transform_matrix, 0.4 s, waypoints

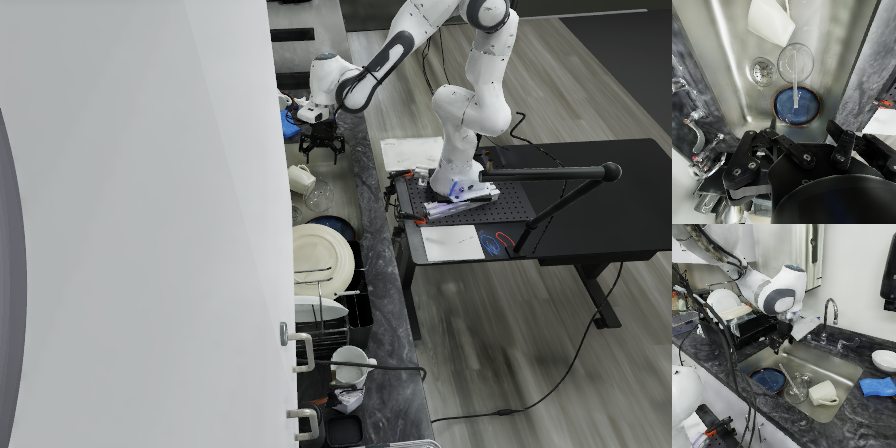R 483 54 130, 8 25 -96, -100 1 -8, 88. Camera 498 1080 1069, -4 -63 -78, -100 6 0
matrix: 0.008 -0.997 0.076 0.483 -0.967 0.011 0.253 0.054 -0.253 -0.076 -0.964 0.130; gripper: 0.088

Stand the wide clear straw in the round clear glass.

matrix: 0.012 -0.996 0.083 0.483 -0.967 0.009 0.254 0.054 -0.254 -0.083 -0.964 0.132; gripper: 0.087
